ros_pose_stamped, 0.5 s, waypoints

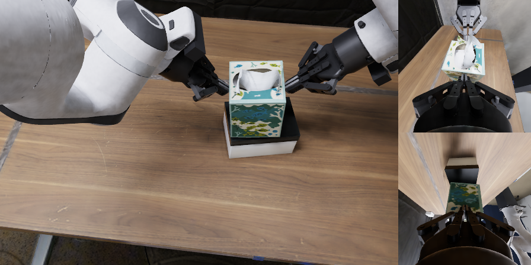R 595 -161 213, -11 69 -72, -99 -15 0, 1. L 577 -12 208, 14 -69 -71, -98 -19 -2, 1. Camera 88 -16 796, 54 5 -84, 10 -100 0
right_pose: {position: {x: 0.5946, y: -0.1612, z: 0.2127}, orientation: {x: -0.704, y: 0.602, z: 0.286, w: 0.247}}
right_gripper: {position: 0.0013}
left_pose: {position: {x: 0.5774, y: -0.0124, z: 0.2081}, orientation: {x: 0.710, y: -0.592, z: 0.298, w: 0.238}}
left_gripper: {position: 0.0012}

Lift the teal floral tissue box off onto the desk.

right_pose: {position: {x: 0.4952, y: -0.1714, z: 0.2489}, orientation: {x: -0.670, y: 0.637, z: 0.278, w: 0.261}}
right_gripper: {position: 0.0003}
left_pose: {position: {x: 0.4871, y: -0.0309, z: 0.2515}, orientation: {x: 0.672, y: -0.635, z: 0.277, w: 0.261}}
left_gripper: {position: 0.0004}
